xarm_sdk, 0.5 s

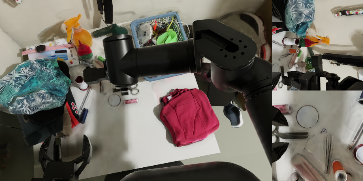R 430 29 31, 0 -1 -100, 100 -4 0, 33. L 264 218 184, 95 -18 -25, -18 -98 2, 94. Camera 157 29 820, 30 -6 -95, -18 -98 0
right.set_servo_cartesian([429.9, 28.9, 31.0, 179.8, 0.3, 87.8])
right.set_gripper_position(300)
left.set_servo_cartesian([263.7, 218.3, 184.5, 176.1, -75.7, -6.5])
left.set_gripper_position(850)

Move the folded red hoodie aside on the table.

right.set_servo_cartesian([399.5, -11.1, 114.0, 179.3, 0.1, 96.6])
right.set_gripper_position(451)
